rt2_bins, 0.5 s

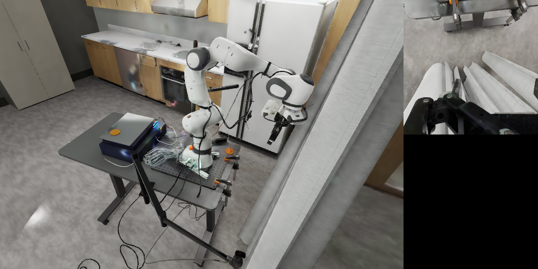R 32 381 352, 1 -23 -97, -99 11 -3, 87. Camera 932 363 1027, -73 -29 -61, -37 93 0

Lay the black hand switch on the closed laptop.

0 97 102 108 103 131 135 1
